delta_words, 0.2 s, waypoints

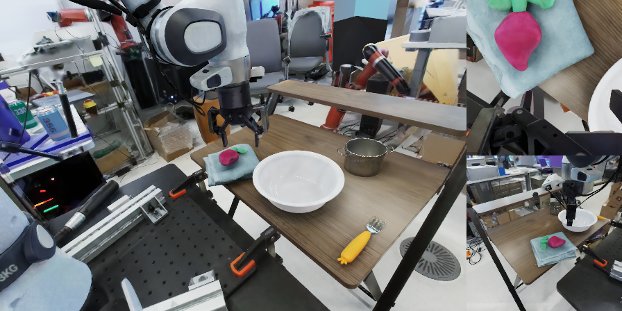R -24 298 515, 0 100 1, 97 1 -24, 81. Camera 420, -8 53 84, 99 15 0

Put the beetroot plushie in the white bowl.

R left 18 up 2 away 26 ccw 2 tipright 1 open 1
